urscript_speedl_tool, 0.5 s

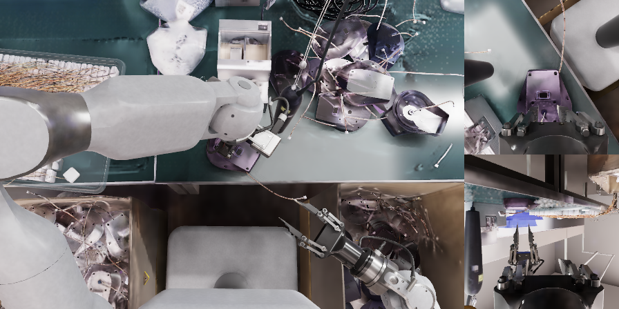R 126 829 57, -81 0 59, -59 0 -81, 49. L 3 878 211, 0 100 1, -55 1 -84, 30. Camera 951, 0 98 22, 100 0 0

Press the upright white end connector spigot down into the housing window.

speedl(in_tool([0.000, 0.000, 0.000, 0.00, 0.00, 0.00]), a=5) # right
rq_move(110) # right
speedl(in_tool([-0.100, 0.085, -0.002, 0.06, -0.11, 0.31]), a=5) # left
rq_move(194) # left
